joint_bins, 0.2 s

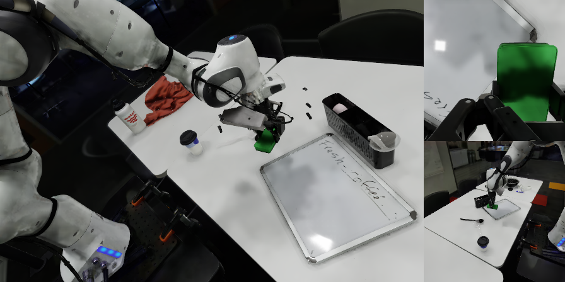R joints -22 36 5 -114 -6 148 -24, 574 -178 131, -1 2 -100, -16 99 2, 57. Camera 215 -632 684, 29 73 -62, 66 -62 -42

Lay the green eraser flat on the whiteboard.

123 133 124 133 129 129 128 129
